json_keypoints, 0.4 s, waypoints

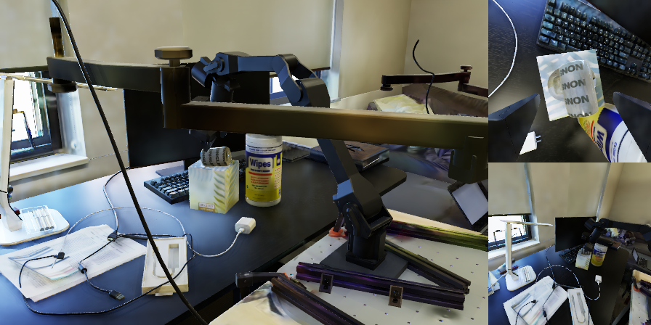R 506 -91 204, 36 -18 -92, 15 -96 25, 83. Camera -321 795 527, 60 -74 -30, -78 -63 0
{"arm": {"points": [462.5, -69.0, 313.8, 498.0, -41.4, 191.3, 513.3, -139.7, 216.6]}}

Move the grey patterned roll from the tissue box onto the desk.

{"arm": {"points": [479.5, -80.3, 273.1, 515.2, -56.0, 151.3, 530.6, -147.7, 175.4]}}
